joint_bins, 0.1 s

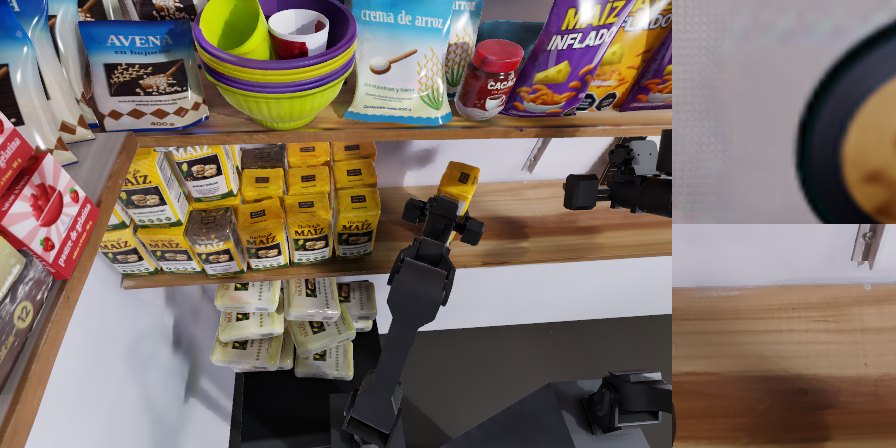R joints 1 69 74 -43 0 1, 352 -223 288, 78 2 -63, 1 -100 -1, 86. L joints -27 117 51 55 3 0, 470 -20 105, 85 -49 -18, -50 -87 1, 70. Camera -115 294 794, 62 -3 -79, -5 -100 0

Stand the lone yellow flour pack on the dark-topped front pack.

128 128 128 128 128 128 255 128 128 128 128 128 128 90
